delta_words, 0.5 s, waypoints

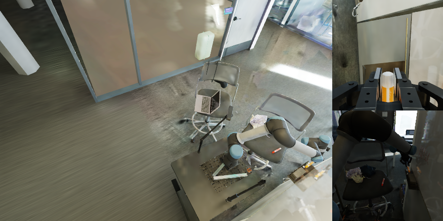R 1420 1558 640, 15 94 -30, 45 -33 -83, 15. Camera 1730, 0 78 63, 100 0 0

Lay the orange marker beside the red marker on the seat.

R left 45 down 71 away 136 tipaway 4 cw 1 close 15
